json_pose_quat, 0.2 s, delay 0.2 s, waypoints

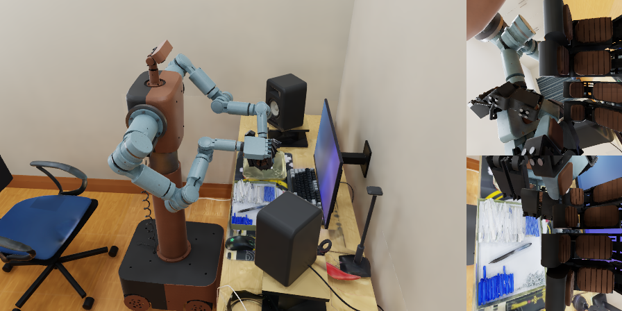R 481 -72 245, 1 32 -95, -92 37 12, 0, tips -70 -85 94, -68 -97 102, -40 -87 81, -14 -82 62, 5 -92 53. L 463 -71 248, -37 -72 59, -21 -55 -81, 17, tips -72 83 99, -69 108 104, -46 118 104, -12 82 60, 8 92 54. Camera 495 -1561 1272, -9 82 -56, 99 10 0
{"right": {"position": [0.481, -0.072, 0.245], "rotation": [0.094, -0.545, 0.823, 0.132], "gripper": 0.000, "thumb": [-0.070, -0.085, 0.094], "index": [-0.068, -0.097, 0.102], "middle": [-0.040, -0.087, 0.081], "ring": [-0.014, -0.082, 0.062], "little": [0.005, -0.092, 0.053]}, "left": {"position": [0.463, -0.071, 0.248], "rotation": [0.181, -0.123, -0.436, 0.873], "gripper": 0.017, "thumb": [-0.072, 0.083, 0.099], "index": [-0.069, 0.108, 0.104], "middle": [-0.046, 0.118, 0.104], "ring": [-0.012, 0.082, 0.060], "little": [0.008, 0.092, 0.054]}}

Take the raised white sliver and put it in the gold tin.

{"right": {"rotation": [0.093, -0.544, 0.823, 0.134], "thumb": [-0.070, -0.085, 0.095], "middle": [-0.039, -0.087, 0.080]}, "left": {"position": [0.462, -0.073, 0.248], "rotation": [0.183, -0.120, -0.440, 0.871], "gripper": 0.019, "index": [-0.069, 0.107, 0.104], "middle": [-0.046, 0.117, 0.103], "ring": [-0.012, 0.082, 0.059], "little": [0.008, 0.092, 0.053]}}
